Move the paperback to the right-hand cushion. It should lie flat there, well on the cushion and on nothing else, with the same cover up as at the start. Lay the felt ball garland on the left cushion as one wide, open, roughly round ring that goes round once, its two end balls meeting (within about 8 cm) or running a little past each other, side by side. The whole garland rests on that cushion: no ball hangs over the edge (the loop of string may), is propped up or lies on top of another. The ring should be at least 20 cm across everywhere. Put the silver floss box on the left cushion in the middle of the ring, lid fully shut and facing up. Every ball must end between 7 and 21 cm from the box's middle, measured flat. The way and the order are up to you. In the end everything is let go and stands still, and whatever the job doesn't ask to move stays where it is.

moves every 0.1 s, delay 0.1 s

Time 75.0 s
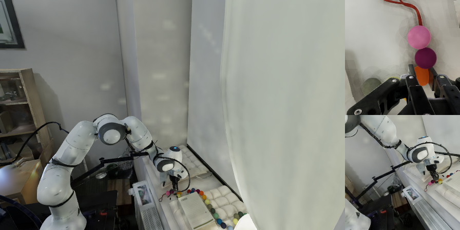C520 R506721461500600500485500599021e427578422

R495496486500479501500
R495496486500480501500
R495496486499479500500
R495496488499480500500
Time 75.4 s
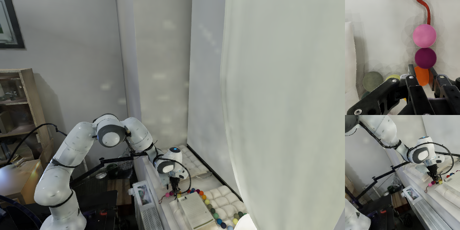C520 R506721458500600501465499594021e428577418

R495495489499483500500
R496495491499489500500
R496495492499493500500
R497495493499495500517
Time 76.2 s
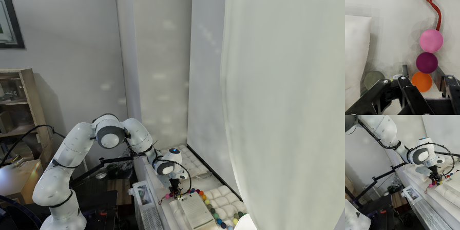C520 R505721456499600500450500586038e429577415

R501494500
R501496501
R500498501
hold
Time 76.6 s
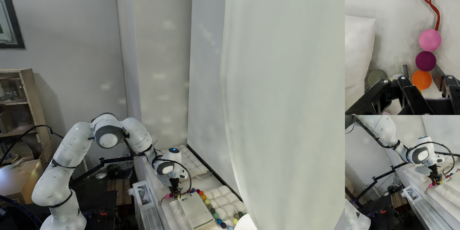C520 R505719455500600500449500586038e428576414

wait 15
R501490501
R501479501
R500469501500503500512
R497461501500506501512
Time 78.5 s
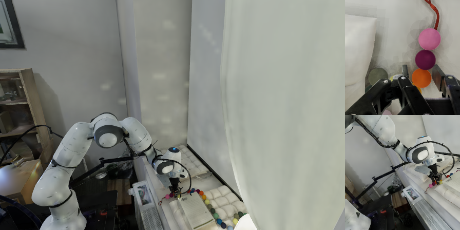C520 R506718455501600500449500586039e427575414

R490466501499514502509
R483474502500520503500
R478483503500525503500
R476488503500527503500
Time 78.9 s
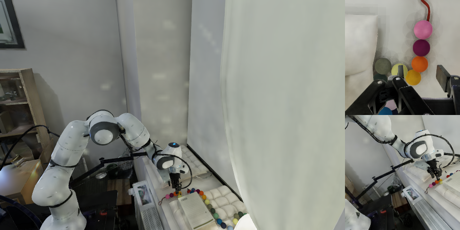C520 R507710456503600501460500592049e424571413

R477490502499528503500
R478489502500528503500
R479488502500527503500
R480488502500526502500
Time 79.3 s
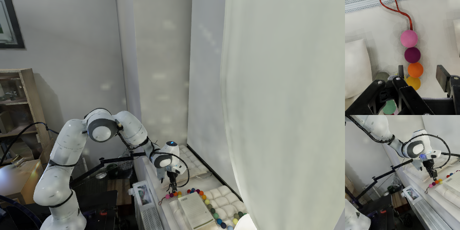C520 R503708457502600500485500599049e421569415

R482489501500521502500
R482490502500520502500
R483490502500520502500
R485491502500517502500
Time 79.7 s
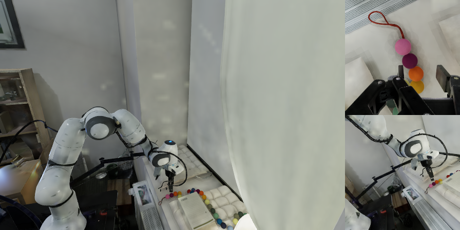C520 R500707457502600500506500600049e418567416

R486491502500514502500
R486492502500513502500
R487493501500509502500
R488493501500506502500
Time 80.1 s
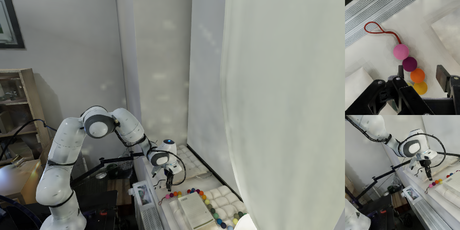C520 R498706457502600500519500598049e417566416

R490494501501504502500
R491494500501503502500
R491494500501503502500
R492494501500502502500
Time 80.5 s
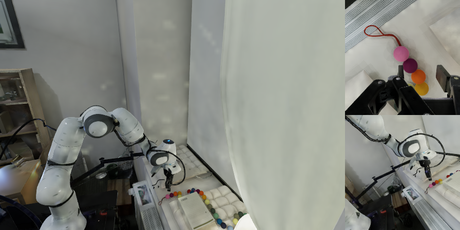C520 R498706457502600500522500598049e416566416

R492495501
R494496501
R495498500
R498499499
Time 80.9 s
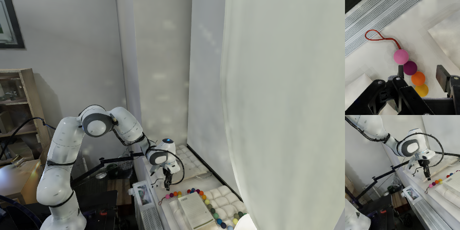C520 R496705458501600500523500597049e415565416

hold
hold
hold
hold
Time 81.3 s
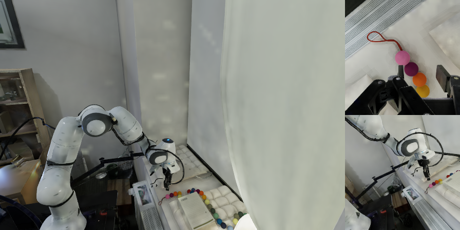C520 R495704457500600499523500597049e415564416

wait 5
R502503500500496500490
R502505499500493500490
R502507498500489500493
R503509497500486500500
R503511496501484500500
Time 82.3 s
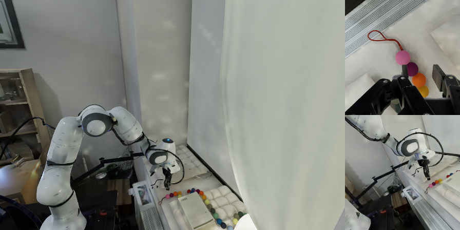C520 R495705457500600499519501598039e415564416

R504512496501483500500
R505512495501483499500
R506512496501483499500
R507512497501483498500
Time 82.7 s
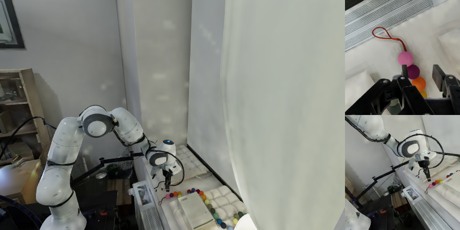C520 R495707456498600499505501600039e416565416

R508512497501483498500
R509512497501483497500
R510512497501482497500
R510513497501482497500
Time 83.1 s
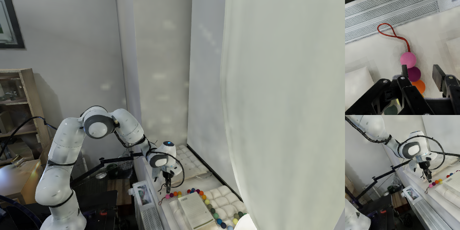C520 R495709455498600499492501600039e417566415

R509513497501482498500
R509513497501483498500
R510512497501483497500
R511512498501483497500
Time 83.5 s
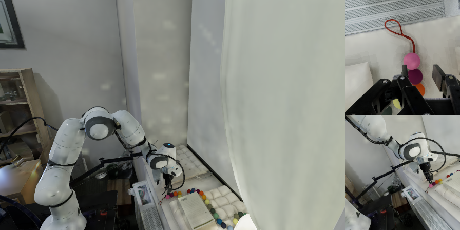C520 R495711454497600499478500598039e419567415

R511512498501482497500
R510516499502486497500
R510518500502489497500
R510519501502492497500
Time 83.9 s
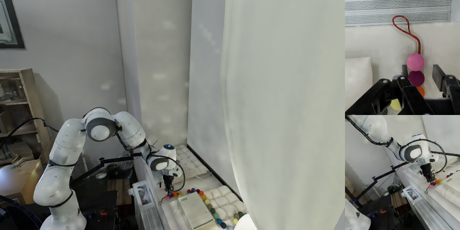C520 R495713453498600499466500594039e420568414

R509516502501494497500
R510514503501495497500
R510513503501496497500
R511513503501496497500
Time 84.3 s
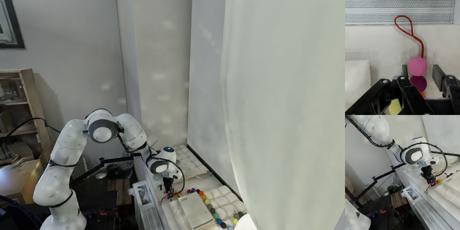C520 R495717452498600499463500593039e422570414

R511514503501496497500
R511513502501496497500
R511510502501497497500
R511508502501497497500
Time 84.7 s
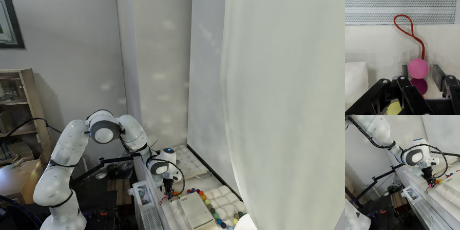C520 R495719452498600499463500593039e424571415

R511506502501497497500
R510505502501497497500
R510505502501497497460
R508505501501497498460
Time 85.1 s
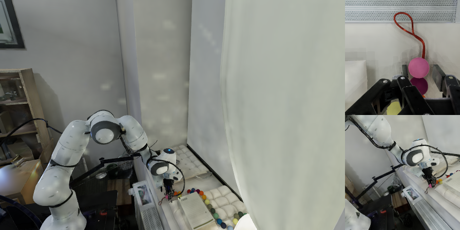C520 R496720453499600499462500593038e424572415

R506504501501498499463
R503502501501499500473
R501501501501499500482
R500501501500499500484
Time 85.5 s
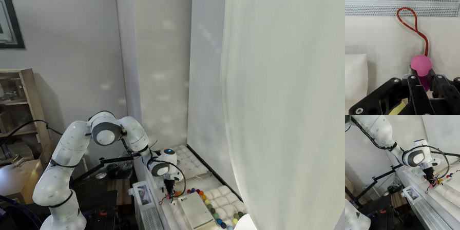C520 R498721453500600500461500592016e425573414

R499501500500500500484
R499501500500500500484
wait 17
R500490500
R501481501
R503466501
R505452502500498500490
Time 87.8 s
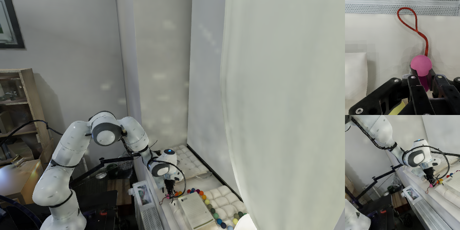C520 R498720453500600500460500592016e425572414

R506442501500495500490
R507437500500491501490
R507439498500488501490
R508444496500486500490
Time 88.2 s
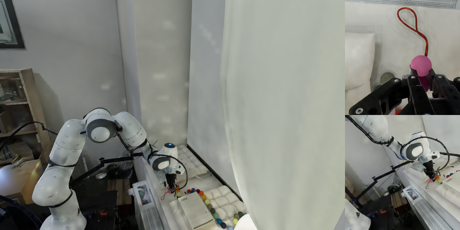C520 R501708454503600500455501589016e421568412

R508448496500484500490
R507451496500484500490
R507451497500483501490
R507451497500483500490
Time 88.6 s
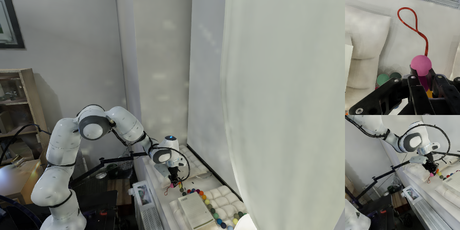C520 R505696454505600501441503581016e416563409

R508450498500483500490
R508450498500483500490
R507449498500483500490
R507449498500484500490
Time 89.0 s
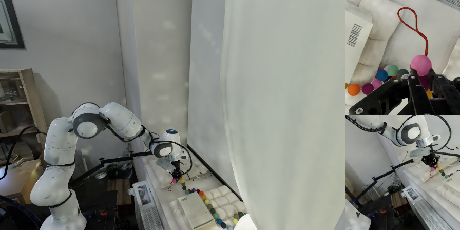C520 R508685453507600501428504569016e412560407

R507448498500484500490
R507448498500484499490
R507447499499483499490
R507447499499483499490
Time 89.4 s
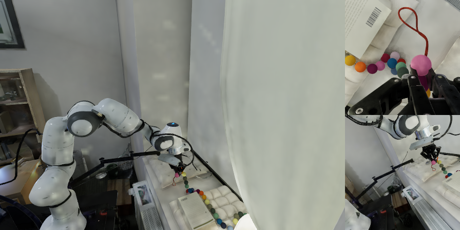C520 R512674453510600502417507556016e408557406

R507446499499483498490
R507445499500484498490
R507445499500484498490
R507445499499484498490
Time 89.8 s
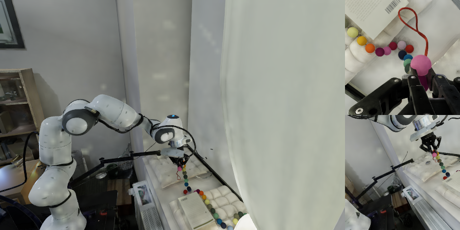C520 R516661453514599503409511541016e405555405

R507444500499483497490
R506444500499483497490
R506444500499484497490
R506443500499484497490
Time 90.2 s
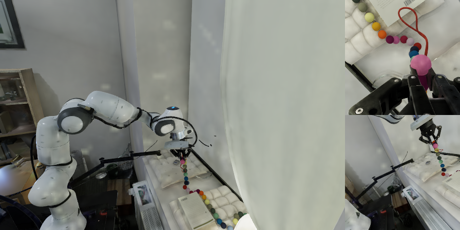C520 R519648454518598504405517525016e401554404

R506443500500484496490
R506443501500484496490
R505443500499484496490
R504444501499484496490
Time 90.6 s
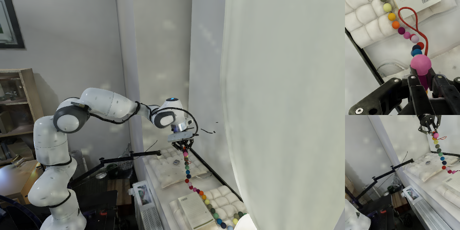C520 R523635454523597506403523509016e398553403

R504444501499484495490
R504444502499484495490
R503443501499485495490
R502443501498485495490
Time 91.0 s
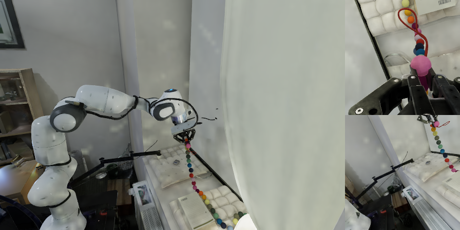C520 R527621455529595508405530493016e396552403

R502443502498485494490
R502444502498485493490
R501444502498486493490
R500445502498486493490
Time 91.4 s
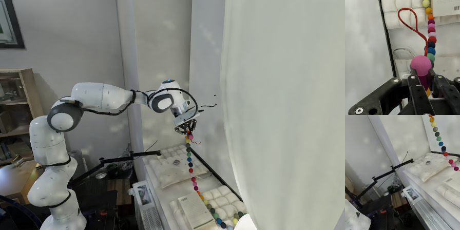C520 R530607455536593510410538478016e394551402

R499445502498486492490
R499445502498486492490
R499445502498487491490
R499445503498487491490
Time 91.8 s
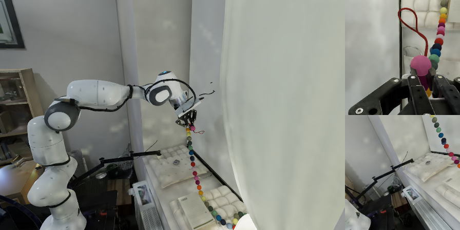C520 R532594456544589513418545465016e392550402

R499444503498487490490
R500444504499487489490
R500443504499488488490
R500443504499488488490
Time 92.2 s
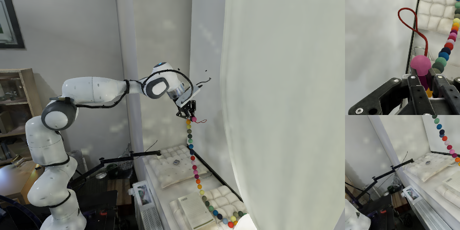C520 R533580457551584516428552453016e390550402

R500441504498488487490
R499438504498488486490
R499430505497487483490
R498422506497486481490
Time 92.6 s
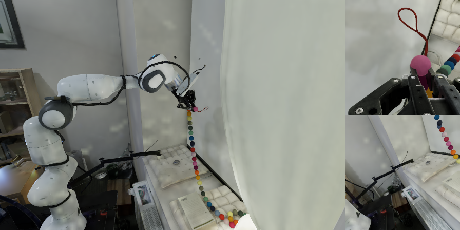C520 R534565459560577520442559444016e388549402

R496416507496485479490
R495412508496486478490
R493411508496487476490
R491410508497487476490
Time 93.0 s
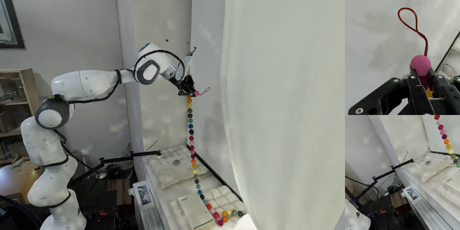C520 R535543460573564526464567434016e385548401

R489412508498489475490
R487412507499490474490
R485415505501492474490
R482417504502493474490
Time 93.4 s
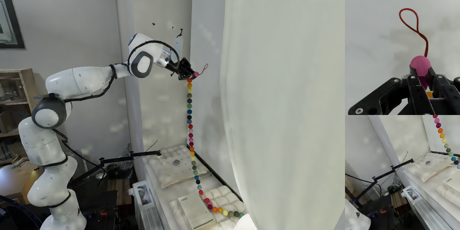C520 R533518463584543532490571430017e383548401

R485441501502495482490
R488464500502497490490
R492481500501498496490
R494489500
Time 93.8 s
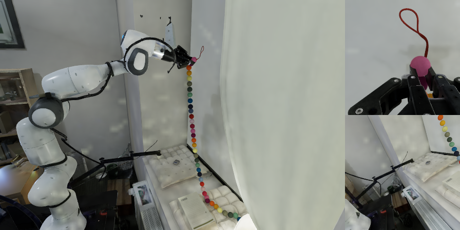C520 R531503463589527536506572431017e381548401

R494490501
R494491501
R494492500
R495494500
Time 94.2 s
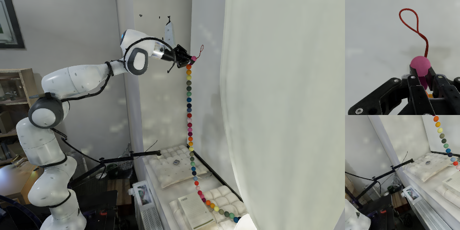C520 R530502463589526537507572431017e381547401

R497496500
hold
hold
R501502500
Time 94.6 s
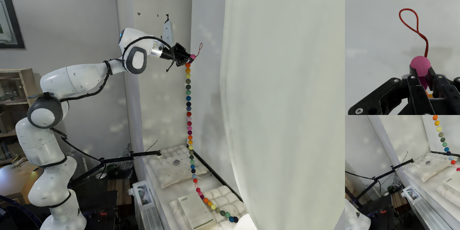C520 R529500463589525538508573432017e380547401

R501502500
R501502500
R501502500
R501502500
R500502500
R496479500501500492490
R491457500503499484490
R486436501505498477490
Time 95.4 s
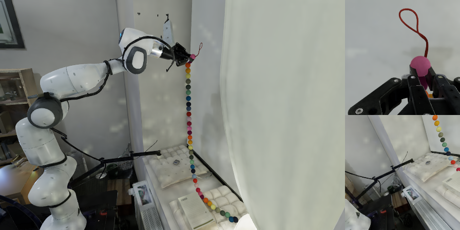C520 R529498463590523538510573432017e380547401

R482427502506498474490
R480427503507497476490
R480430504509497479490
R481432506511497481490
